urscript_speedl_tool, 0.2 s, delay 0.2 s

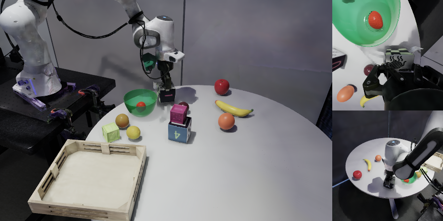R -2 662 1134, 0 100 0, -18 1 98, 71. Camera 721, 0 57 82, 100 0 0

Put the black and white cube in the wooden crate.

speedl(in_tool([0.037, -0.086, -0.241, -0.02, 0.03, 0.10]), a=5)
rq_move(166)
